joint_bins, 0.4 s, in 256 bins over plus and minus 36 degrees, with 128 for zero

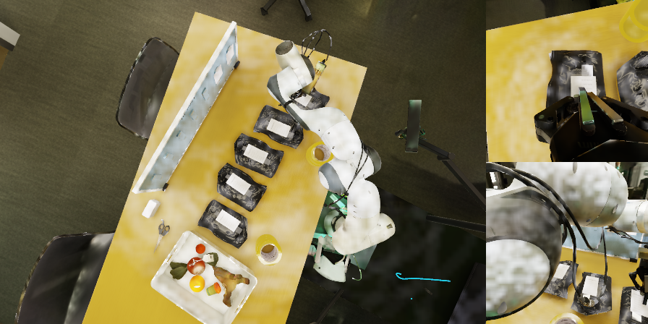R joints -41 43 3 -63 -17 85 -31, 464 -459 81, -45 4 -89, 9 100 0, 1. Camera 529 31 1432, 3 -6 -100, -89 -46 0

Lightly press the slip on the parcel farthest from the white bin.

128 128 128 127 128 128 128 0
